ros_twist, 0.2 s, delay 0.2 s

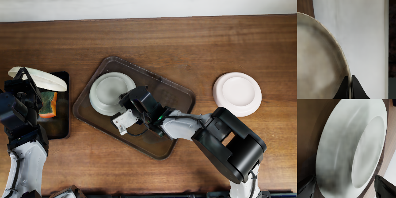R 344 106 48, 54 56 -63, 44 45 77, 63. L 374 392 247, 95 26 -16, 18 -4 98, 4. Camera 14 15 890, 38 1 -93, -2 -100 -2

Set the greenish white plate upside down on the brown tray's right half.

right_twist: {linear: {x: -0.030, y: -0.108, z: 0.146}, angular: {x: 0.34, y: 0.32, z: -0.65}}
right_gripper: {position: 0.064}
left_twist: {linear: {x: -0.022, y: -0.257, z: 0.001}, angular: {x: 0.02, y: -0.17, z: -0.30}}
left_gripper: {position: 0.000}
